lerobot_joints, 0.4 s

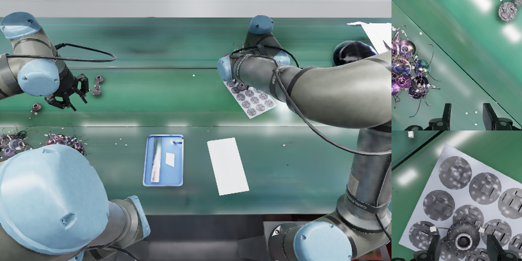R joints -70 -123 -95 -53 91 55, 648 -219 34, 0 0 -100, -58 -82 0, 56. L joints -64 -86 -115 -70 90 -19, 445 388 190, 0 0 -100, 71 -71 0, 38. Camera -2 2 872, 45 -1 -89, -1 -100 1
{"right_j1.pos": -69.7, "right_j2.pos": -122.7, "right_j3.pos": -94.5, "right_j4.pos": -52.7, "right_j5.pos": 91.5, "right_j6.pos": 55.1, "right_grip.pos": 64, "left_j1.pos": -64.1, "left_j2.pos": -86.3, "left_j3.pos": -115.5, "left_j4.pos": -70.0, "left_j5.pos": 90.5, "left_j6.pos": -19.4, "left_grip.pos": 44}

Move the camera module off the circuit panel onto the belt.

{"right_j1.pos": -69.7, "right_j2.pos": -123.1, "right_j3.pos": -94.7, "right_j4.pos": -52.1, "right_j5.pos": 91.4, "right_j6.pos": 55.1, "right_grip.pos": 63, "left_j1.pos": -64.1, "left_j2.pos": -86.3, "left_j3.pos": -115.5, "left_j4.pos": -70.0, "left_j5.pos": 90.5, "left_j6.pos": -19.4, "left_grip.pos": 44}
